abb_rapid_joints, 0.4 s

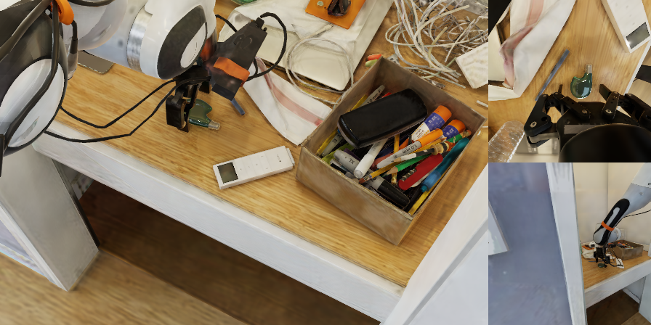R joints -1 41 6 -106 -7 146 -91, 627 57 13, -1 0 -100, -98 -19 1, 87. Camera 142 -358 893, 43 28 -86, 54 -84 0
MoveAbsJ [-0.7,40.6,5.6,-106.5,-6.6,146.1,-91.1], vmax, fine, tool0;
g_MoveTo 87.2;

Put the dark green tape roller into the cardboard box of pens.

MoveAbsJ [-0.3,40.4,5.3,-107.0,-7.1,147.1,-89.9], vmax, fine, tool0;
